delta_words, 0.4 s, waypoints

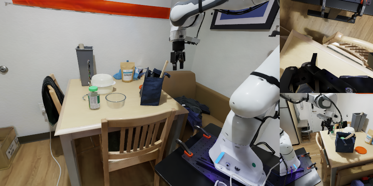R 248 203 806, 13 97 -20, -65 -7 -76, 88. Camera 537, 3 42 91, 100 -7 0

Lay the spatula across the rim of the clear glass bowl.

R right 8 down 1 away 55 tipaway 4 cw 7 tipleft 12 close 6
